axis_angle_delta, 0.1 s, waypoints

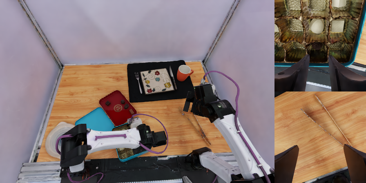R 229 -304 184, 55 -23 -80, -35 -94 3, 84. L 83 -4 75, 33 12 -94, 29 -96 -1, 35. Camera -99 23 874, 55 -3 -83, -5 -100 1

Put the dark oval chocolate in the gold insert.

right position: 0.0 0.0 0.0; rotation: -0.33 -0.86 0.40 0.1
left position: 8.5 1.3 2.5; rotation: -0.08 0.03 -1.00 20.7; gripper: 3.4
